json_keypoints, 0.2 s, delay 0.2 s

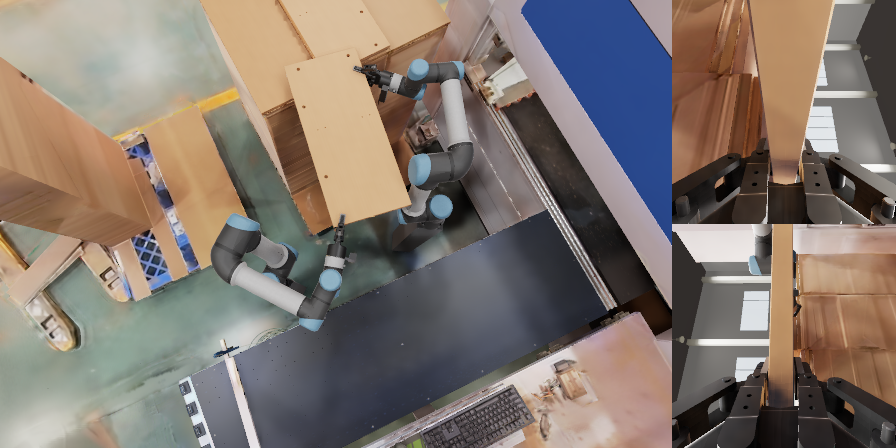R -82 -39 504, -82 57 0, 0 0 -100, 18. L -653 296 500, -71 -71 -1, -1 0 100, 17. Camera 196 -194 1941, -18 8 -98, 42 91 0
{"right": {"points": [16.9, -107.4, 503.4, -81.8, -39.2, 522.4, -81.9, -39.3, 484.8]}, "left": {"points": [-568.0, 380.7, 500.3, -653.1, 296.0, 518.4, -652.7, 295.9, 480.9]}}

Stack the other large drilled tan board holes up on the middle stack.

{"right": {"points": [16.9, -107.4, 503.4, -81.9, -39.2, 513.7, -81.9, -39.2, 493.6]}, "left": {"points": [-567.8, 381.5, 502.4, -653.4, 297.1, 541.9, -653.1, 297.3, 461.7]}}
